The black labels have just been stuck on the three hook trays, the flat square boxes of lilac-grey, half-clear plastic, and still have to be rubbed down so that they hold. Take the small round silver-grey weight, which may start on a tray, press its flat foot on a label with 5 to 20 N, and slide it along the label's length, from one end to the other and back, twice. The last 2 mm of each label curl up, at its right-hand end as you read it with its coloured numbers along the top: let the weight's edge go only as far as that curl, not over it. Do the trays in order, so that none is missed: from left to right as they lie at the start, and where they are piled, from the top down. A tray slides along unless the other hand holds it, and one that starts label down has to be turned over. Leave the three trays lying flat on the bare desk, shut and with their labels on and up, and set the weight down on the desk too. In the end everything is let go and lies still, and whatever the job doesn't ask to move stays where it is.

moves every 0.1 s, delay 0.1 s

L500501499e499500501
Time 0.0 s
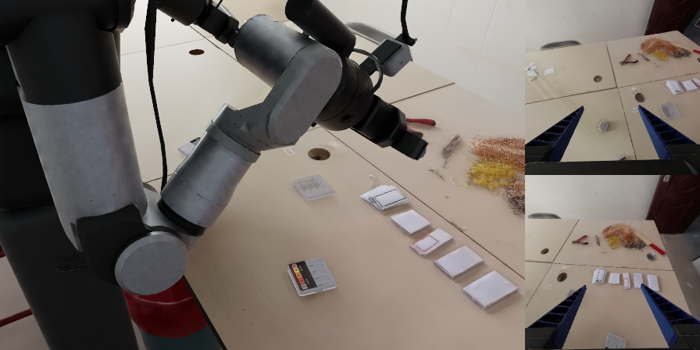C537 R554598407564558550561501421104e467594347 L497599502575558532536504407103e398594458

L499506498499499501500e497499502
L497512496497497503500e494499505
L495518493496496504500e491498507
L493523490496496505500e487497508
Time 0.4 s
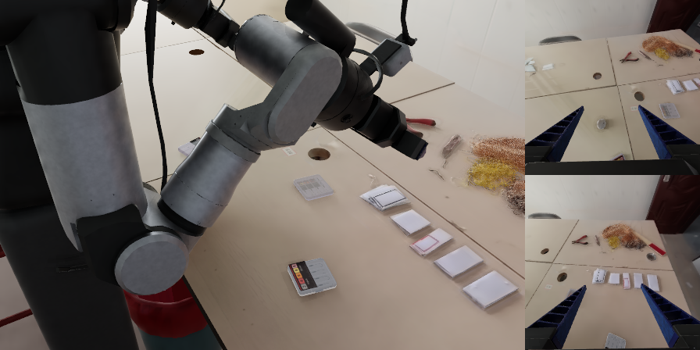C537 R554598407564558550561501421104e467594347 L496603500572561532540501408103e396594460

L490528488495494505500e485496509
L487531487495493506500e483496510
L484535485495493507500e483494511
L480538484495493507500e481493512
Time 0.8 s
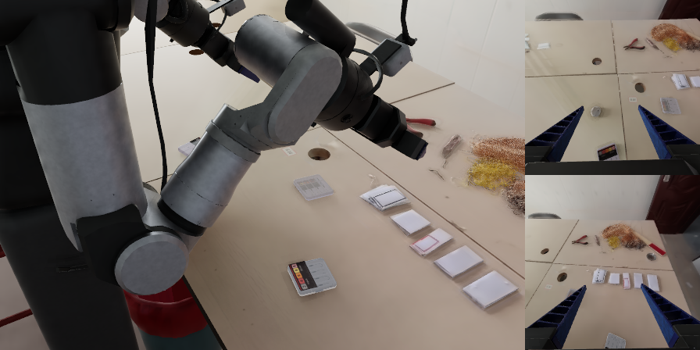C537 R554598407564558550561501421104e467594347 L491615496564569535550497414103e390592464

L476539484496493507500e480492512
L472539485497492507500e480492511
L469538485497492507500e481491510
L467536485497492506500e482490510
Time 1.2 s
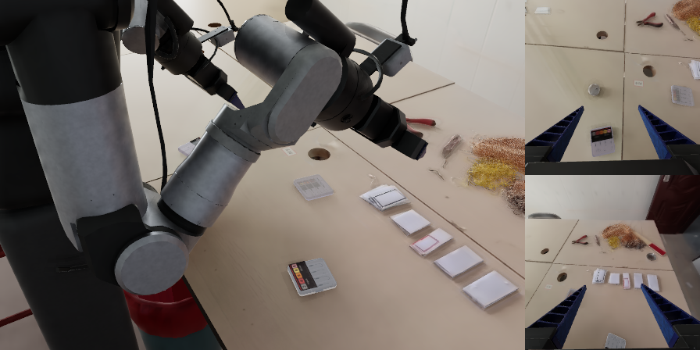C537 R554598407564558550561501421104e467594347 L480631489552576538561497421103e382589469

L467532487498493505500e483490510
L468529488498494505500e485491508
L471524490498495505500e488492507
L475519493499496504500e490493506
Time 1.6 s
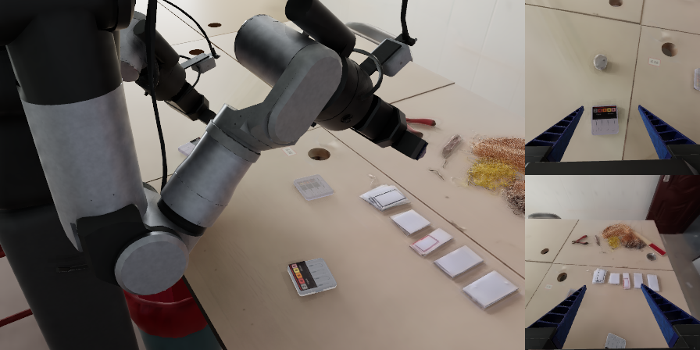C537 R554598407564558550561501421104e467594347 L467643484543581540570499428103e375585472

L480514495500497502500e492494504
L487509496e495496502
L495504498e499499501
hold
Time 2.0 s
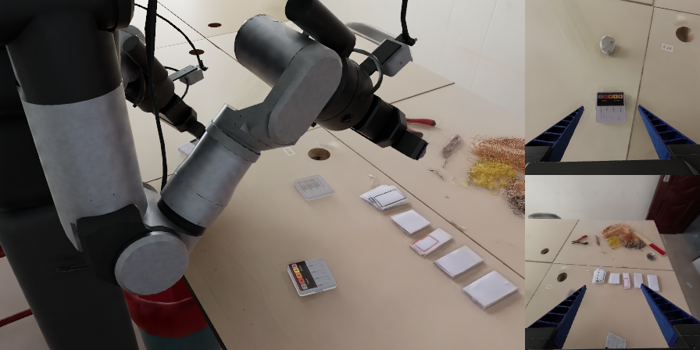C537 R554598407564558550561501421104e467594347 L462647483540582541571500430103e373583473

hold
hold
hold
L500503501500500501483
L499505501500500501483
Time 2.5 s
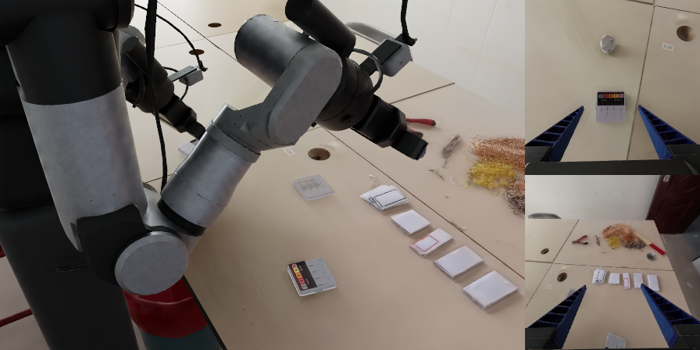C537 R554598407564558550561501421104e467594347 L462647483540582541572500430096e372583473

L499511500500500500491
L499516499
L497516498
L497513499
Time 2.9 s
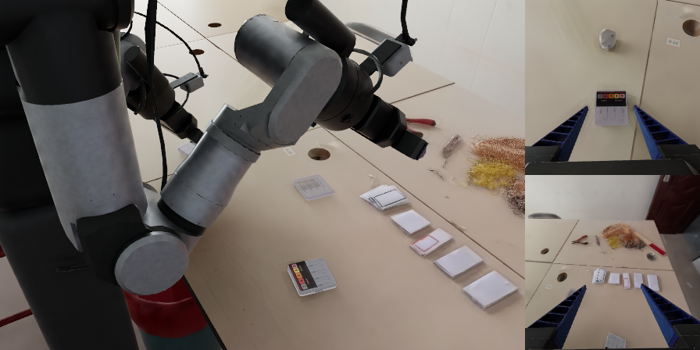C537 R554598407564558550561501421104e467594347 L461652483540582541571500430087e372583473

L498508499
L498504499
L500501499500501501464
L500501499500501501464
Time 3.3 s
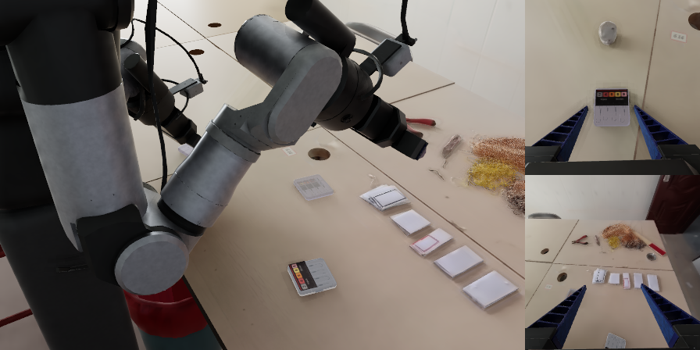C537 R554598407564558550561501421104e467594347 L461654483540582541571501430074e372583472

L500500500500500500478
L500500500500500500486
L500500499500500500486
L500500500500500500486
L501491499
L501482499
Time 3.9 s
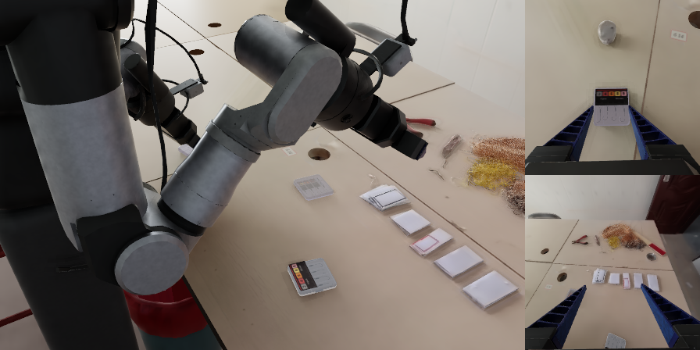C537 R554598407564558550561501421104e467594347 L461653483539582541571501430066e374584472

L514485495
L525493491
L542499483
L552502479
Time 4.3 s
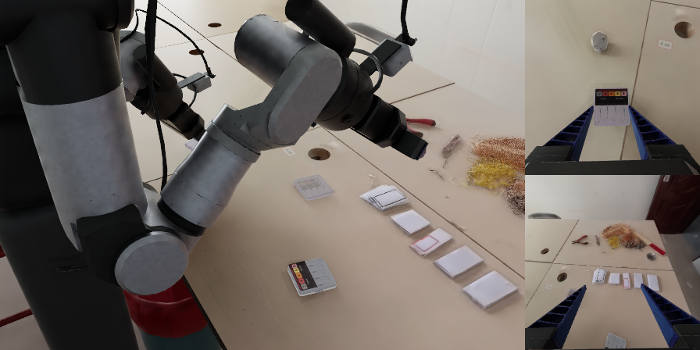C537 R554598407564558550561501421104e467594347 L470650479539582541571501430066e383588470

L554502479500499499490
L549503481
L533503487
L519501493
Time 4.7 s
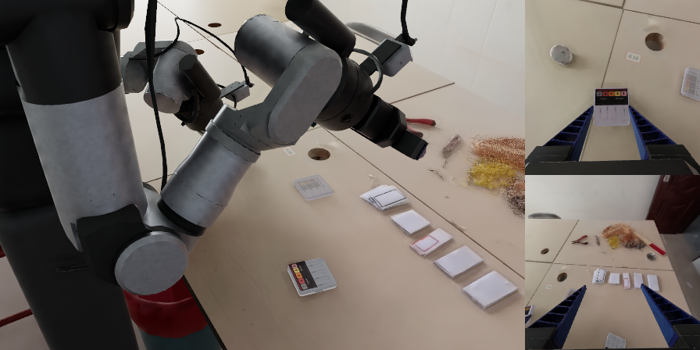C537 R554598407564558550561501421104e467594347 L490651471540582541572500430066e400593464

L508501498e512498504
L503499499e506498505
L500500502
hold
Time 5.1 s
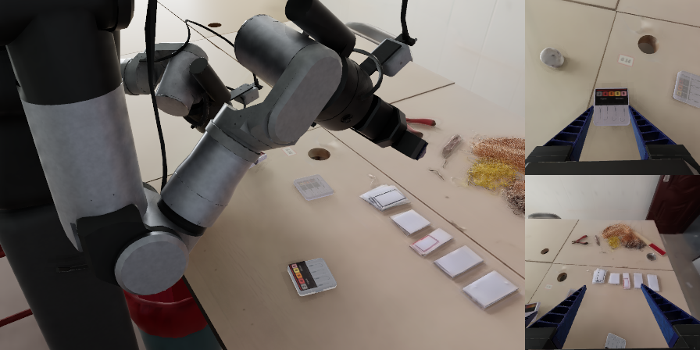C537 R554598407564558550561501421104e467594347 L492651470540582541572500431066e404593464

hold
R497505505498496500483 L500503500
R495510509497493501483 L500507500
R489522519493484502491e520493475 L500508500
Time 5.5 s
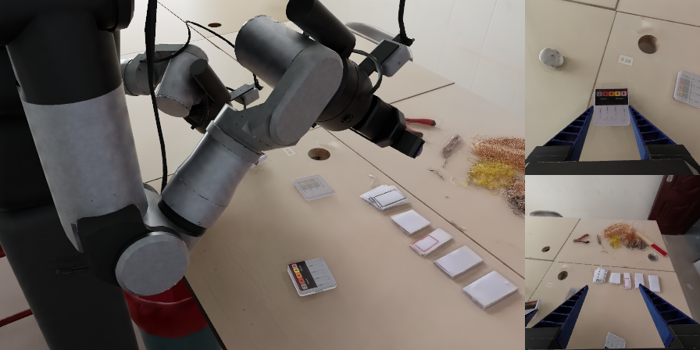C537 R553600409561559552565500424088e470593344 L492652471540582541572500431066e405593465

R484530528489477503500e530490470 L499508500
R480538531486473503500 L500505499500500500517e504498507
R478539535487470503500 L500502499500500501517e505497509
R479541535487470504500 L501490501500500500512
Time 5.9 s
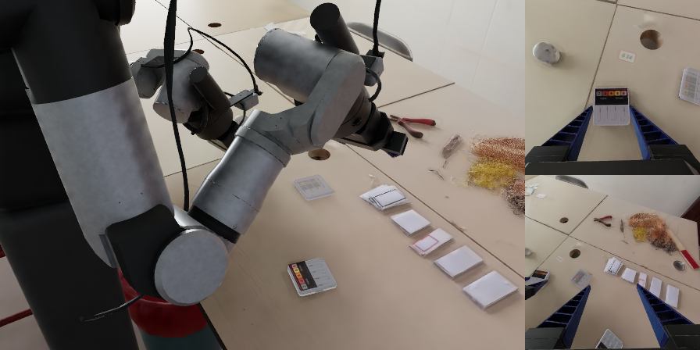C537 R544614422536571561590492457088e481589341 L492654470539582541572501431080e405592466

R480541535486471504500 L500481500
R479540535486471504500 L501482500
R479540534486470503500 L502488500
R480540533486471503500 L501494501
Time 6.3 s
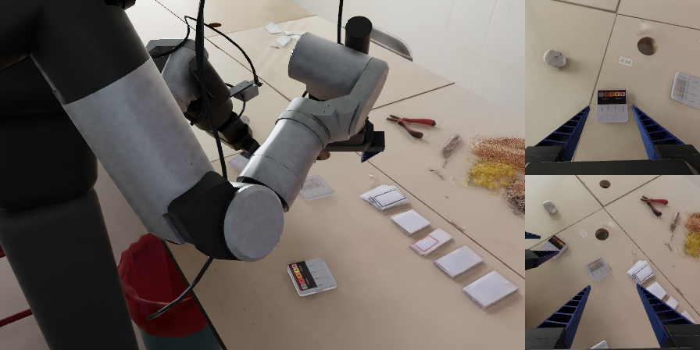C537 R535632437506584554600492503088e493583351 L492649470539582541572500431082e406592467

R479539534486472504500 L501498501
R483531528489477503500
R488524521491483502500e516475538 Le504498505
R494514510495491502500e513481520 Le504498506
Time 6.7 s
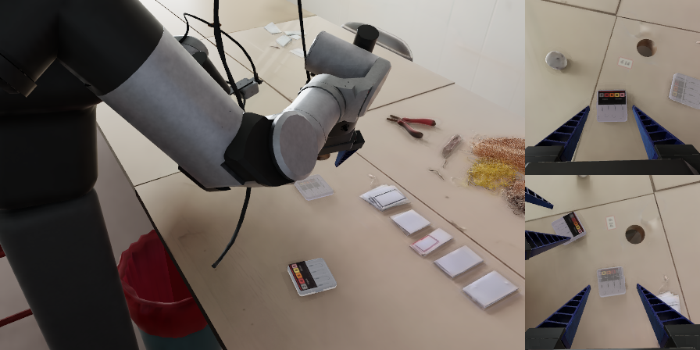C537 R527645449485591538593499538088e501576367 L492648470539582541572500431082e406592468

R500506502498497500500
R501502499
hold
hold
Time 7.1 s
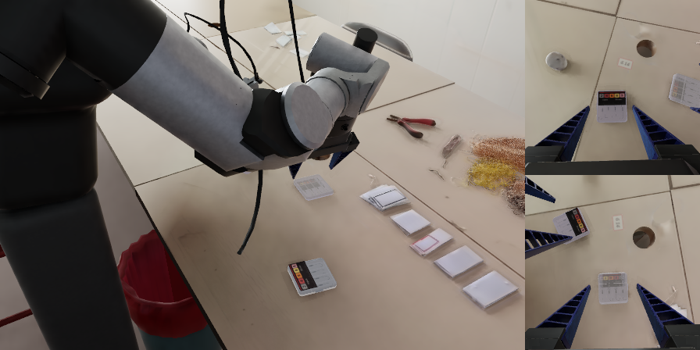C537 R527647449484592536592500540088e503573371 L492648471540582541572500431082e406591469

hold
hold
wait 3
R500503500
R500506500500500501500
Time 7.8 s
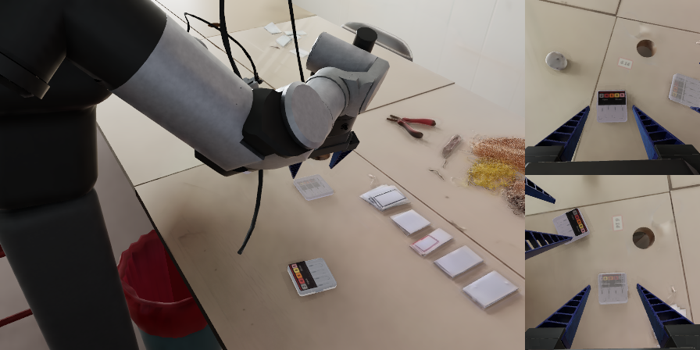C537 R527647449484592536592500540088e504572371 L492648471540582541572500431082e406591469

R499512500500499503500
R498516500501499504500e505493505
R499515499501500503500e506492503
R503513496499500501500
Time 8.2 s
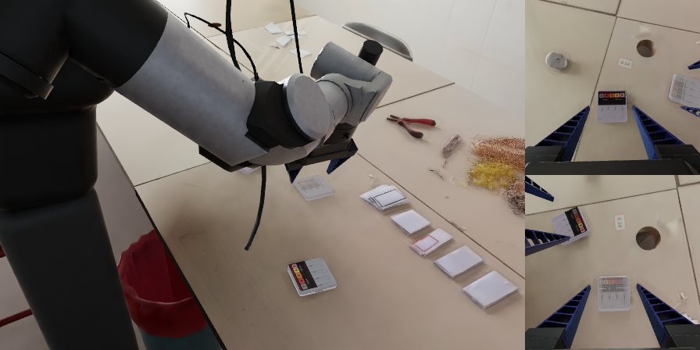C537 R526652450480591537591503541088e504571373 L492648471540582541572500431082e406591469

R500507499
R498502501
R498501501500500501464
R499501501500500501464e504496499
